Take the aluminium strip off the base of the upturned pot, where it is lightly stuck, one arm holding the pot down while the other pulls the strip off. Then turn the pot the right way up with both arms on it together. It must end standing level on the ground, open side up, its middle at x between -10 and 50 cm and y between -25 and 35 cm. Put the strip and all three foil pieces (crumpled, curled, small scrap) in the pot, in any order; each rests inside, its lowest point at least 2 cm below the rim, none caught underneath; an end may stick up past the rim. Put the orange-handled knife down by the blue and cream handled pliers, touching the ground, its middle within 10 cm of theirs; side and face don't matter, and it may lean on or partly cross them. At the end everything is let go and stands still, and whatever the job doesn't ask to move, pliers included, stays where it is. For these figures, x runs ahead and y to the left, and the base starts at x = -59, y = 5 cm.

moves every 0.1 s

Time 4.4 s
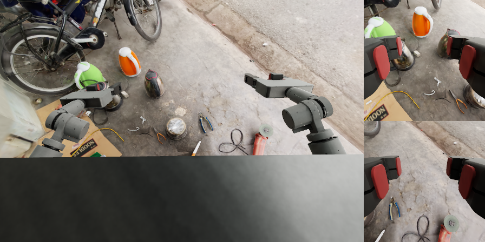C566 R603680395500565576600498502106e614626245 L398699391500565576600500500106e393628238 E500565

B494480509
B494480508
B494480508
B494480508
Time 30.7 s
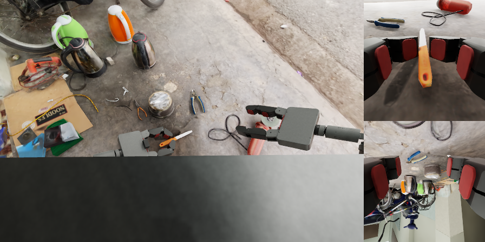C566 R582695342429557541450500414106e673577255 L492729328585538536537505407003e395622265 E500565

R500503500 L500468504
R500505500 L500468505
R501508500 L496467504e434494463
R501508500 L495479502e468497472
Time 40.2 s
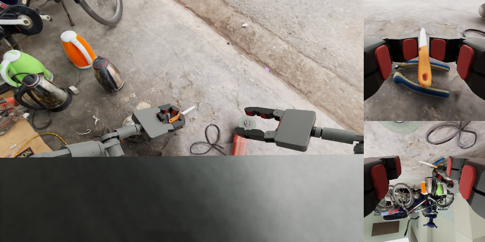C566 R578701341430557542449500414106e666582254 L497732367570551550556504417003e400622272 E500565

L500503501
L501501501
L501501501
L501502501
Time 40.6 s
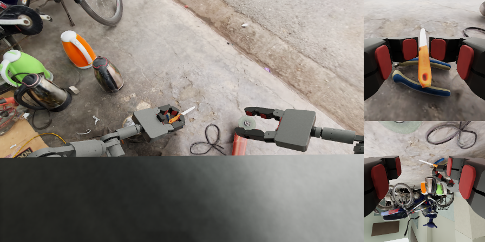C566 R578701341430557542449500414106e666582254 L497733367570551550556504417003e403620275 E500565

L501501501e508495508
L501501501e507495507
L500502501
L501502501
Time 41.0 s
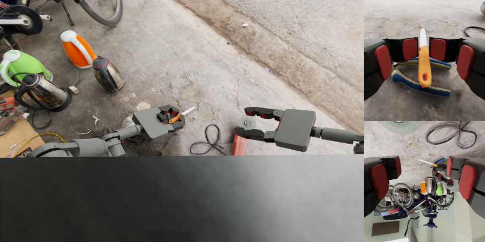C566 R577701341430557542449499414106e666582254 L498734367570551550556504417003e407618277 E500565

L500503500
hold
hold
hold
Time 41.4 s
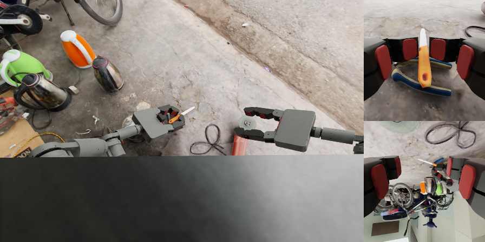C566 R577701340429557541449499414106e666582254 L497734367570551550557504418003e407618277 E500565

hold
R494500501 L500500500500500500540
R489500501 L500500500500500500540
R486500501 L500500500500500500529
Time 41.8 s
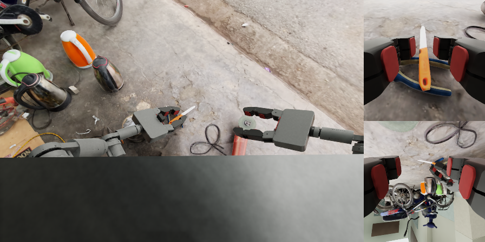C566 R575701341430558542449499414106e666582254 L497734367570551550556504417047e407618277 E500565

R486499501500499500500
R485499501 L500500500500500500505e491505494
R490500502 L500500500500500500515e489506493
R489500501
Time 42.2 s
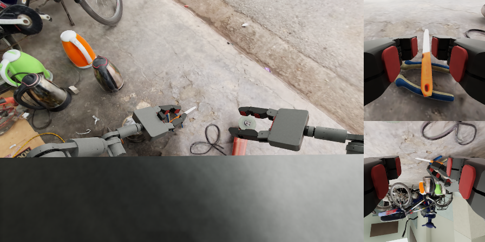C566 R570700341429558541450499414106e665583255 L498732369570550551556505417042e405619277 E500565

R487500501 L500499500500500500510
R486499502 L501499499500500500509
R485500501 L501500498
R485500502500499500500 L501500498500500500519
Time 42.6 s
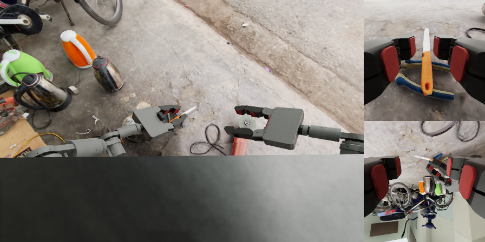C566 R564700342429557541450499414106e664584256 L498732369570551551556506417049e403620276 E500565

R489500501 L501500498
R490500501 L501499498
R488500502 L501499498499500500519
R485499502 L501499498
